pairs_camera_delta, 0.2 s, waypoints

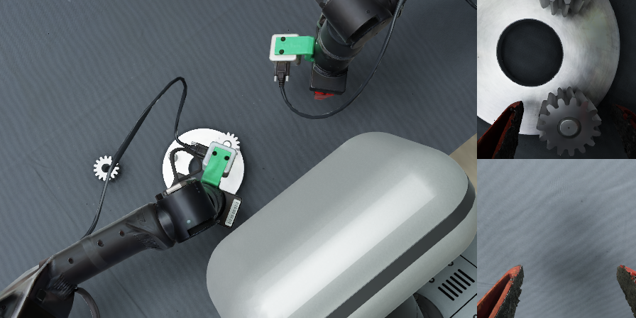R 135 -137 977, -7 17 98, 12 -98 17, 68. L -48 64 1016, 7 -3 100, 93 36 -5, 68. Camera 1037, 0 -17 -98

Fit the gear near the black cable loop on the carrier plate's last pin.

R: position x=+0 y=+0 z=+0 rotation rx=+0.0 ry=+0.0 rz=+0.1 grip=+1 | L: position x=-1 y=-1 z=-11 rotation rx=-0.4 ry=-0.2 rz=-0.2 grip=+1
